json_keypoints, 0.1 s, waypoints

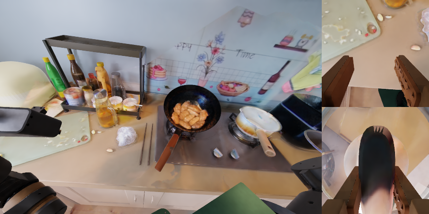R 98 -839 231, 11 -13 -99, -97 -23 -7, 20. L 488 179 203, 44 -16 -88, -34 -94 1, 32. Base. Head -24 42. Camera 183 -20 513, 67 -37 -65, -39 -91 12
{"right": {"points": [85.1, -823.2, 349.2, 117.3, -834.7, 232.5, 78.4, -844.0, 229.6]}, "left": {"points": [435.4, 198.8, 308.8, 478.9, 154.6, 202.8, 496.8, 203.8, 202.6]}, "base": [0.0, 0.0, 0.000], "head": [-0.419, 0.733]}

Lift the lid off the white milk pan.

{"right": {"points": [71.0, -832.4, 333.9, 99.1, -845.0, 216.7, 66.3, -852.7, 214.5]}, "left": {"points": [435.3, 198.6, 308.8, 479.0, 154.5, 203.0, 496.9, 202.9, 202.7]}, "head": [-0.418, 0.731]}
